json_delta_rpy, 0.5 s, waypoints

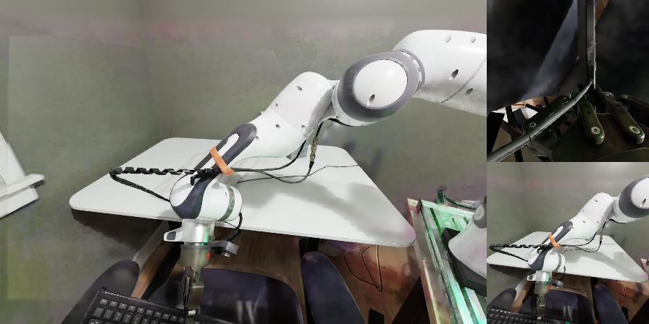R 548 389 -98, -37 62 -69, -69 31 66, 19. Camera 301 544 440, 48 -77 -42, -85 -53 1

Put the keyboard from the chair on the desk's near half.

{"arm": {"position": {"x": -4.3, "y": -0.5, "z": 28.5}, "rotation": {"roll": 0.0, "pitch": -0.1, "yaw": -0.2}, "grip": 0.00}}
